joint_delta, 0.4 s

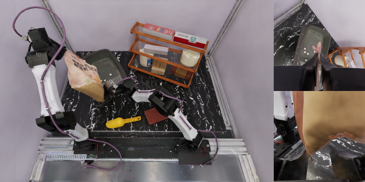R joints 53 140 94 68 -69 14, 209 246 167, -54 83 13, 84 53 12, 40. L joints 15 90 116 -58 -2 -41, 397 403 396, 81 27 -52, 55 -62 55, 6. Camera -174 4 948, 51 2 -86, 1 -100 -2

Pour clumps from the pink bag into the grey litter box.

R515530468545616311496 L485372414472569579494
